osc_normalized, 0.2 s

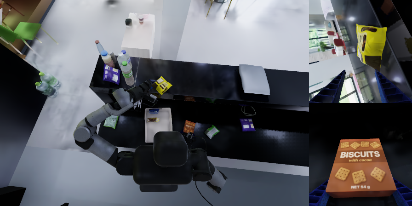R 247 -296 16, 86 -30 -41, -33 -94 -1, 96. L 500 46 488, 59 -63 -50, -35 36 -86, 61. Camera 54 54 1281, 36 -2 -93, -1 -100 1

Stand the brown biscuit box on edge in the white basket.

[-0.009, 0.001, 0.057, 0.004, 0.000, 0.000, -0.74, 0.000, 0.000, 0.000, 0.000, 0.000, 0.000, -0.18]
